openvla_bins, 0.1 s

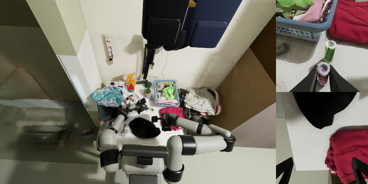R 201 249 1131, -3 57 82, 4 -82 57, 89. L 81 136 1316, 86 8 50, 25 79 -56, 17. Camera 1215, 3 -57 -82

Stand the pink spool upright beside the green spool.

128 128 128 128 128 128 253 128 129 130 128 128 128 33
